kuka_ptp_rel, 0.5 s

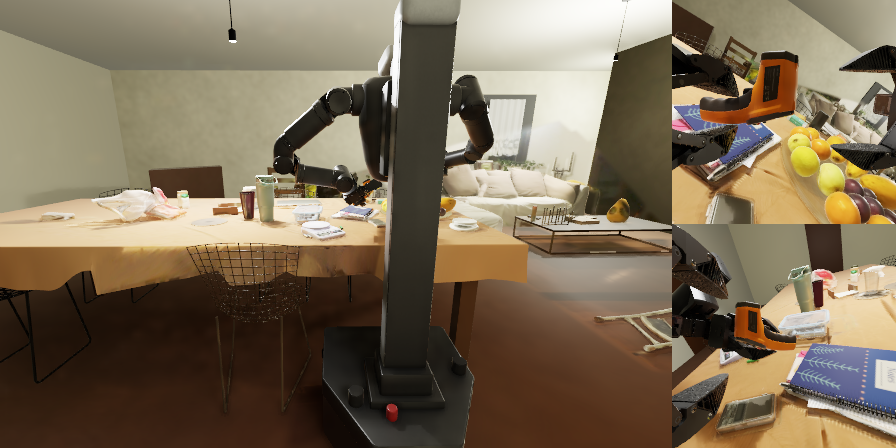R joints -54 -35 60 -64 -155 74 -29, 393 -1 198, -21 87 -45, -12 -48 -87, 92. L joints -19 52 -78 -128 3 45 51, 405 104 127, 95 -23 -20, -28 -48 -83, 37. Camera -1075 246 355, 97 -1 -24, -1 -100 0

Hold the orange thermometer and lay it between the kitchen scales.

L: PTP_REL {A1 1.24, A2 -4.22, A3 -1.64, A4 5.19, A5 -8.71, A6 3.54, A7 1.39}
L: GRIP(0.0)
